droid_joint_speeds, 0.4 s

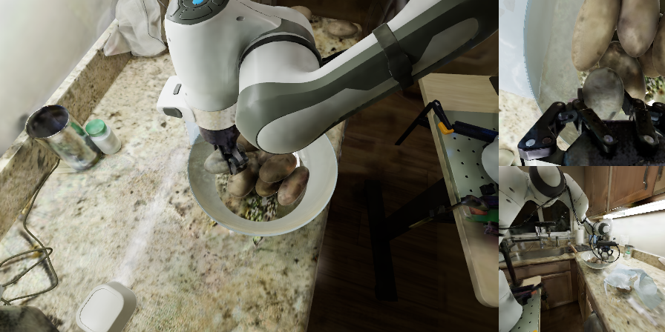R joints 11 35 -5 -92 4 128 -34, 687 78 65, 0 -1 -100, -61 80 0, 54. Camera 615 361 585, 4 -46 -89, -100 -7 -1

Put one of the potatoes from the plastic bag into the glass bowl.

[0.00, 0.00, 0.00, 0.00, 0.00, 0.00, 0.00, 0.83]
